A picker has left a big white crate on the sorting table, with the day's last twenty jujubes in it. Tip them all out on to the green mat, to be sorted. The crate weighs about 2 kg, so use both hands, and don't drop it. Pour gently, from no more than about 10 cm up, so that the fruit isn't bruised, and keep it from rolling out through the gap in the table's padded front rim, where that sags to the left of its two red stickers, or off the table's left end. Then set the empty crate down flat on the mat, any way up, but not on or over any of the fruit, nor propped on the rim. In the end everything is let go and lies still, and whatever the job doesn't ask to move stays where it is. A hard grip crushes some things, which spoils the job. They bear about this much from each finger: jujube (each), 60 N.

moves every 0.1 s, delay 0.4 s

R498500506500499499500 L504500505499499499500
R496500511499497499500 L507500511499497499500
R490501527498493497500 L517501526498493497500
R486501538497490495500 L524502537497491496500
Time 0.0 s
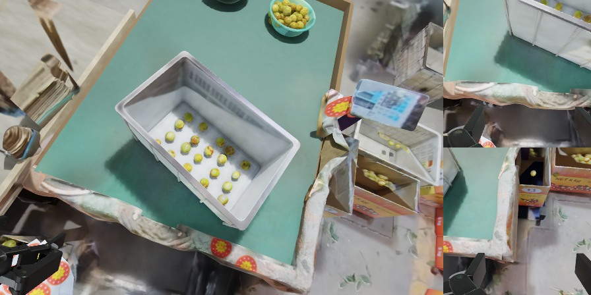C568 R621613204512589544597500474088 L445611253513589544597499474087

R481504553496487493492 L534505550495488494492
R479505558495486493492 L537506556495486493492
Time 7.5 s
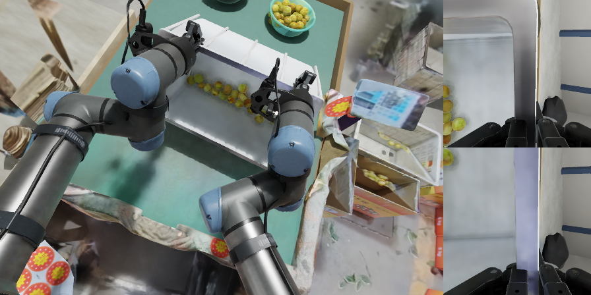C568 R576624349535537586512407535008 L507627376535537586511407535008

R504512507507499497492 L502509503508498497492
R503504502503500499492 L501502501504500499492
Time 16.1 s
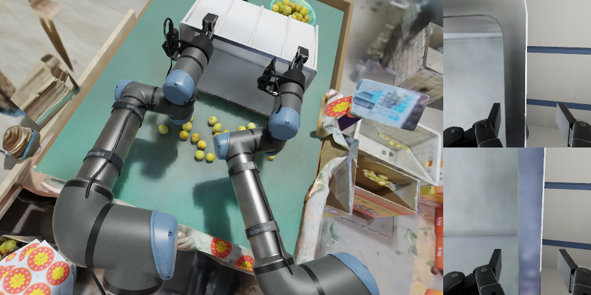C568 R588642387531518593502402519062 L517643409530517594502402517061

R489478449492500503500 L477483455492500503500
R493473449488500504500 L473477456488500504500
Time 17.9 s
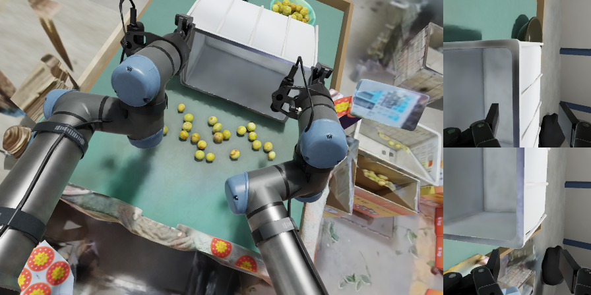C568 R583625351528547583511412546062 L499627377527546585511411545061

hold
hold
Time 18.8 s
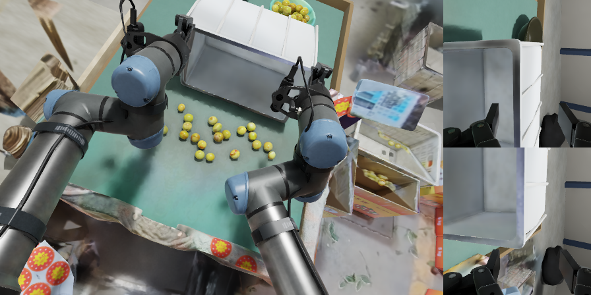C568 R583625351528547583511412546062 L499627377527546585511411545061

done
